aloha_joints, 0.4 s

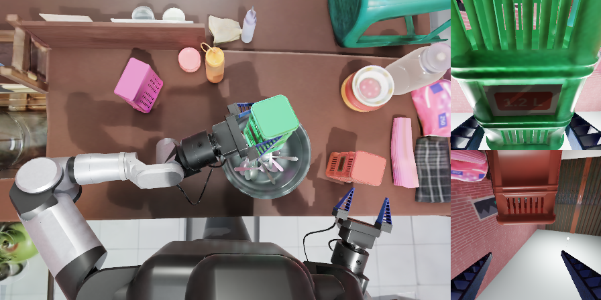R joints 65 -52 12 -124 -60 -67 69, 178 -430 199, 96 -27 4, 27 96 0, 103. L joints -65 58 -76 -123 -71 24 121, 373 -111 307, 39 -92 5, 91 37 -21, 91. Camera 266 13 863, 6 -2 -100, 2 -100 2
[-1.132, 1.004, -1.328, -2.149, -1.233, 0.422, 2.115, 0.88, 1.136, -0.906, 0.212, -2.157, -1.044, -1.167, 1.198, 0.99]

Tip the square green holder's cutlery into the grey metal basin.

[-1.124, 1.016, -1.327, -2.147, -1.250, 0.431, 2.106, 0.48, 1.136, -0.906, 0.212, -2.157, -1.044, -1.167, 1.198, 1.00]
